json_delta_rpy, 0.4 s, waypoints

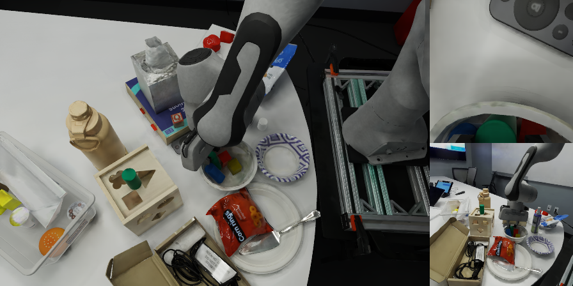R 430 91 71, -13 30 -95, -44 -87 -21, 35. Camera 410 420 777, 2 -45 -89, -100 -5 1

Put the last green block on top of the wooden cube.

{"arm": {"position": {"x": 0.0, "y": 0.7, "z": -8.6}, "rotation": {"roll": 0.0, "pitch": 0.6, "yaw": 0.1}, "grip": 0.47}}
